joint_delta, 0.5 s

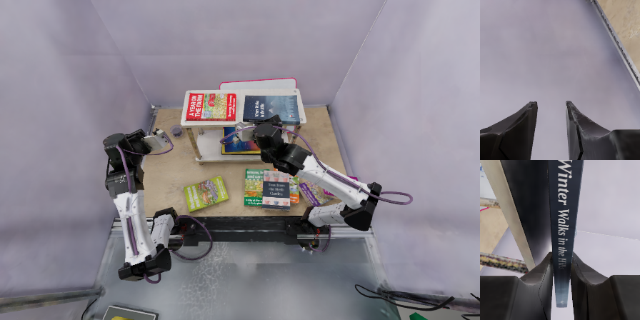R joints 56 74 77 -24 54 -74, 314 -129 390, 97 -1 -22, 22 1 97, 15. L joints 17 44 65 -42 3 75, 249 405 359, 90 22 -37, -28 -34 -90, 31. Camera -176 -3 952, 49 1 -87, 0 -100 -1

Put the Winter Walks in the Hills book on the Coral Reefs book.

R501508536483507502485
